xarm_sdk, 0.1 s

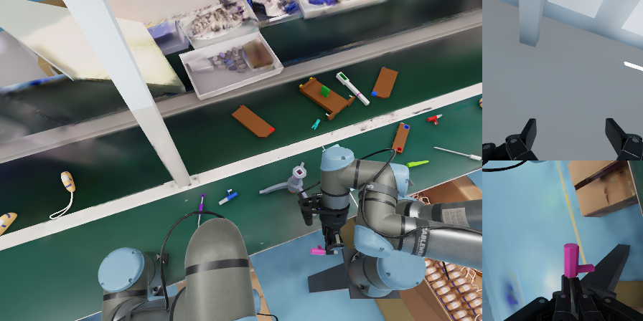R 52 -210 172, -58 -5 -81, 81 2 -58, 8. L -287 54 301, -69 -37 62, 23 -93 -29, 88. Camera -80 39 1008, 46 1 -89, -1 -100 -2
right.set_servo_cartesian([51.6, -210.4, 171.8, -144.5, 1.5, 92.5])
right.set_gripper_position(74)
left.set_servo_cartesian([-287.3, 53.5, 301.3, -25.1, 47.0, 175.3])
left.set_gripper_position(850)

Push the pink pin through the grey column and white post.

right.set_servo_cartesian([51.3, -210.3, 171.9, -144.5, 1.5, 92.5])
right.set_gripper_position(1)
left.set_servo_cartesian([-230.5, -13.2, 293.1, -39.6, 47.5, 177.5])
